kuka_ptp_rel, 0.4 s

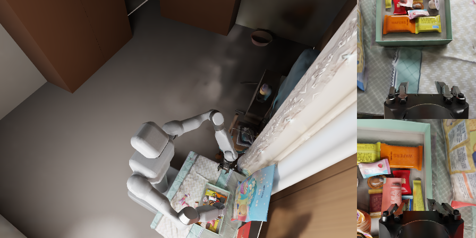R joints 17 85 -101 53 52 -21 -28, 579 22 65, 17 19 -97, 98 8 19, 36. L joints -33 -42 108 -81 -43 12 39, 461 301 130, 0 -20 -98, -100 -8 2, 56. Camera 367 -347 1858, -25 47 -84, 88 47 0

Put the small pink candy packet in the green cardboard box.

R: PTP_REL {A1 7.55, A2 -9.63, A3 -1.00, A4 21.56, A5 -14.21, A6 2.88, A7 2.40}
R: GRIP(55.4)
L: GRIP(56.5)
